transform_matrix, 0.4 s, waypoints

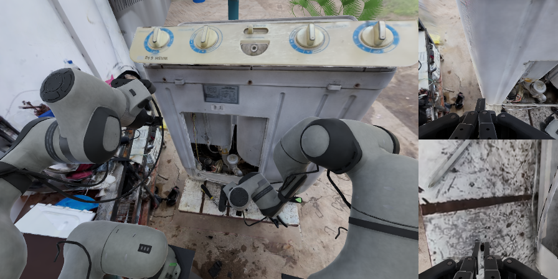R 361 0 28, 33 1 -94, 94 0 33, 8. L 371 320 574, 58 0 -81, 1 -100 1, 0. Camera -33 -13 1003, 63 22 -75, 22 -97 -9
right matrix: -0.005 0.945 0.328 0.361 1.000 0.003 0.007 0.000 0.006 0.328 -0.945 0.028; gripper: 0.008
left matrix: 0.814 0.009 0.580 0.371 0.012 -1.000 0.000 0.320 0.580 0.007 -0.814 0.574; gripper: 0.000

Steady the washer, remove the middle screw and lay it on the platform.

right matrix: -0.007 0.942 0.335 0.361 1.000 0.006 0.004 0.001 0.002 0.335 -0.942 0.031; gripper: 0.026
